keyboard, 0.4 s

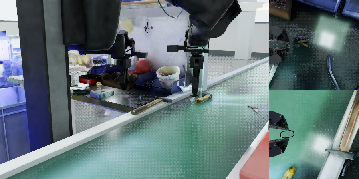R 263 283 1093, -1 100 0, 26 0 97, 21. L -57 332 1395, 0 100 0, -35 0 -94, 9. Camera 364, 0 24 97, 100 0 0

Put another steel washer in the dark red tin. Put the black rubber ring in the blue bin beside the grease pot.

R> x1 L> x9
